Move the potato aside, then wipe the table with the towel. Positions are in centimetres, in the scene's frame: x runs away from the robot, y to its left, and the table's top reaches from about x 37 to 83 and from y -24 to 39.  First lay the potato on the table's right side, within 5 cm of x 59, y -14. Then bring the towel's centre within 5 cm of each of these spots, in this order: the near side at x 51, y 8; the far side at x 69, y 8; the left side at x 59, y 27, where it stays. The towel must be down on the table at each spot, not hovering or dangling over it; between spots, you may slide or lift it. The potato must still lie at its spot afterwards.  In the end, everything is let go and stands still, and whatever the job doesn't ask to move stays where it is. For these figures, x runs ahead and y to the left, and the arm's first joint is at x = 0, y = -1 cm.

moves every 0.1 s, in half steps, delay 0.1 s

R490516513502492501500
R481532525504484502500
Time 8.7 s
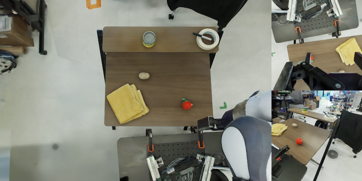C581 R567666241482596478402484511090e565577139

R470552542506472500500
R462568551506466500500
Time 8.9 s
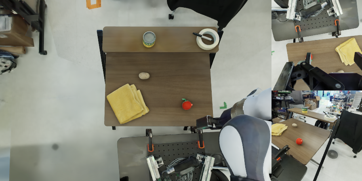C581 R566668243483596478402484507090e565577141

R461570553506464500500
R460574555506464502500
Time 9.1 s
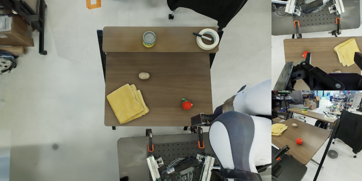C581 R563672246485596479401484499090e565577144

R461572558506462502500
R464568556506462502500
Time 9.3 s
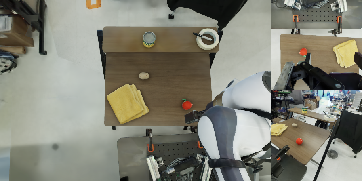C581 R560678250486597479402484490090e564577149

R462566560506462502500
R461566564508462501500
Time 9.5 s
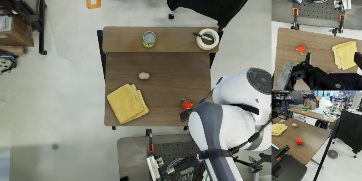C581 R557683253488597479403484481090e564577154

R461562564508462501500
R461564564508462501500
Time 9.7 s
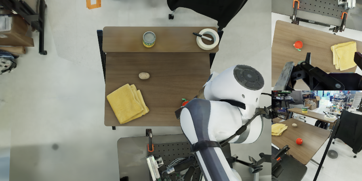C581 R554688257490597480405484472090e563578159

R461566564506460502500
R465564564506462502500
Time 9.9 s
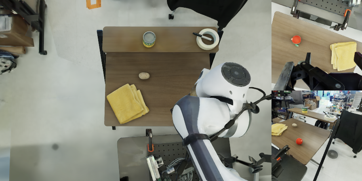C581 R551693261491598481408484463090e562579164

R464566567506462500500
R463568569508462501500
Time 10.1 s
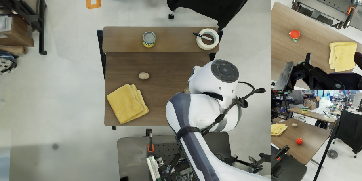C581 R548698264492598481412484455090e561580169

R464566567506462500500
R462568566506460500500
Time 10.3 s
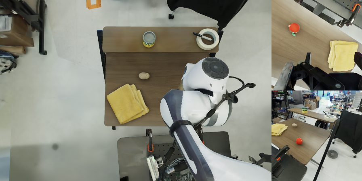C581 R545703269493598483416485447090e559582174

R464570567507460499500
R466566566507462499500
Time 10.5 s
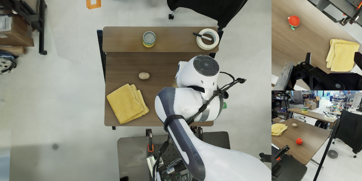C581 R542708272494598484422485440090e558584179

R465568568507460499500
R463570569509460499500
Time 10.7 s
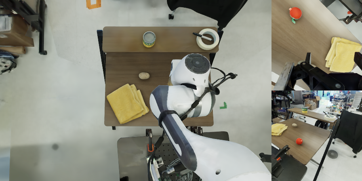C581 R540713276495599485427486433090e557586184

R465568568508460501500
R464570567506460500500
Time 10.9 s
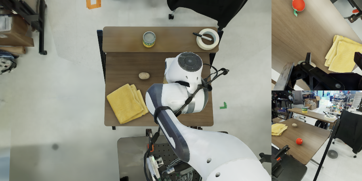C581 R537718280496599487434488426090e555589189

R463572569507460499500
R464568567507462499500
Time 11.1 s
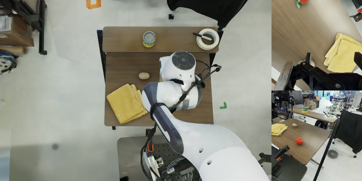C581 R534723284497599488441489420090e554592193

R461572568509460499500
R460572570508460501500
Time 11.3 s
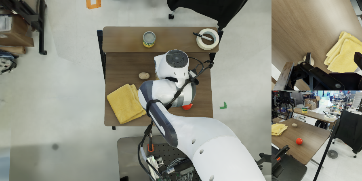C581 R531728288498599489448490415090e553596198

R463570569508460501500
R463572569508460501500
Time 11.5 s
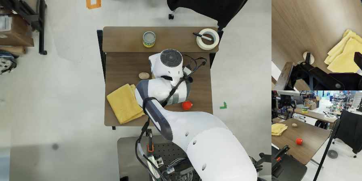C581 R528733292499600491456492410090e552599202

R462574571509460499500
R461572568507462499500
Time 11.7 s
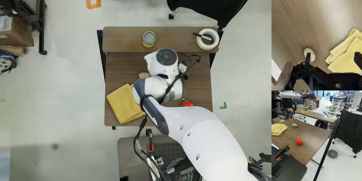C581 R526738296499600493465493407090e551604206

R462568566506464500500
R463562563506466500500
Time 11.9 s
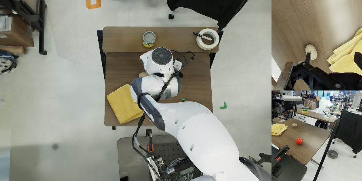C581 R523743300500600494473494404090e550608210

R469554559506470500500
R475546550506474500500
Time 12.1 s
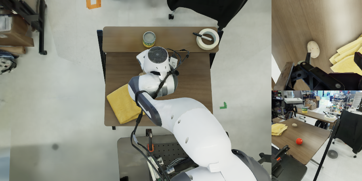C581 R521747303500600495480495402090e549613213

R478538543506478500500
R483530536504482500500
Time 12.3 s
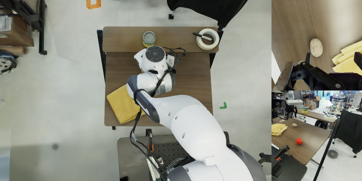C581 R519750306500600496486496401090e548616215

R485524531504484500500
R487520527504486500500
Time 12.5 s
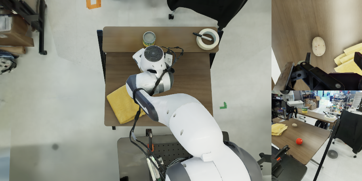C581 R518752308500600497489497401090e548619216

R487520525504486500500
R488520523504488500500
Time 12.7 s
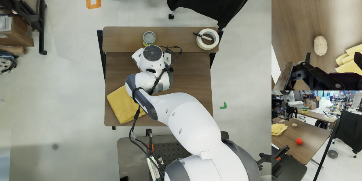C581 R517754309500600498492498400090e547620217

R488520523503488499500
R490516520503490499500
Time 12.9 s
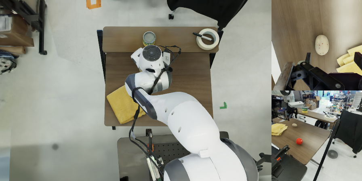C581 R516755310500600498494498400090e547622218

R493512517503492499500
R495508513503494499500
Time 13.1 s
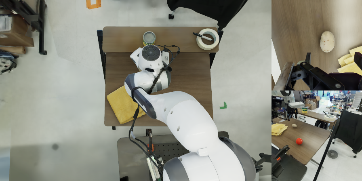C581 R516756311500600499495499400090e547623218

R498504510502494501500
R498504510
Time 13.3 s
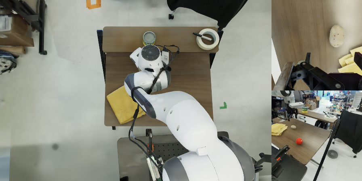C581 R516756311500600499496499400090e547623219

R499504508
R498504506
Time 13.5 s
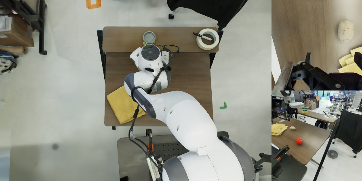C581 R516756311500600499497499400090e547623219

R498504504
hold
